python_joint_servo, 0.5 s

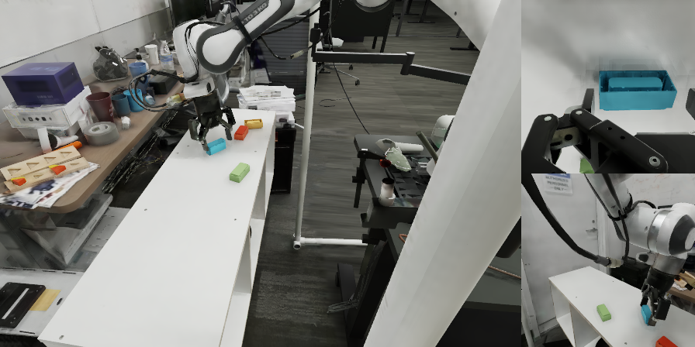R joints -39 62 39 -79 -32 115 -136, 654 -99 21, -20 14 -97, -63 -78 2, 88. Camera 417 652 497, 11 -79 -60, -99 -14 0
arm.servo_j([-0.684, 1.078, 0.681, -1.378, -0.558, 2.001, -2.379])
arm.gripper.move(0.088)

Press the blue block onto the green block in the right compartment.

arm.servo_j([-0.672, 1.114, 0.685, -1.332, -0.564, 1.992, -2.387])
